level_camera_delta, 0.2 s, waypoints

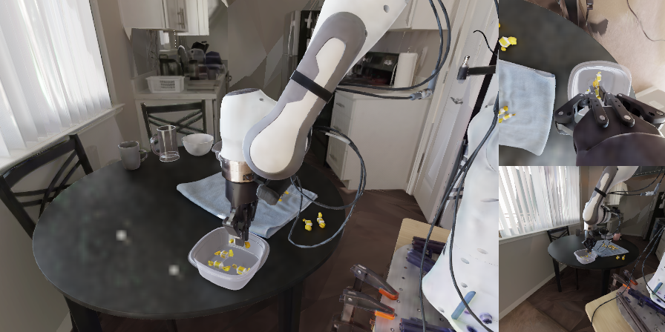R -18 422 520, -1 100 -1, -43 -2 -90, 19. Camera 509, 0 41 91, 100 0 0

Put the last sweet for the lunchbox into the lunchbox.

R499553500501505498481
